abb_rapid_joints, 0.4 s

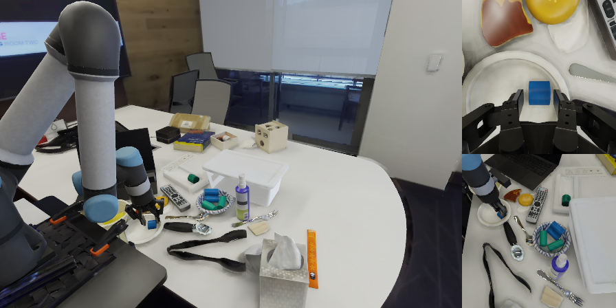R joints -208 -45 147 -197 -85 -70, 369 -19 35, 11 4 -99, 68 -73 4, 40. Camera -47 -660 653, 74 49 -46, 53 -85 -4
MoveAbsJ [-207.8,-44.8,147.3,-197.0,-84.8,-70.4], vmax, fine, tool0;
g_MoveTo 39.7;

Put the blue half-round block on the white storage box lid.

MoveAbsJ [-207.7,-44.7,147.2,-197.0,-84.8,-70.4], vmax, fine, tool0;
g_MoveTo 0.0;
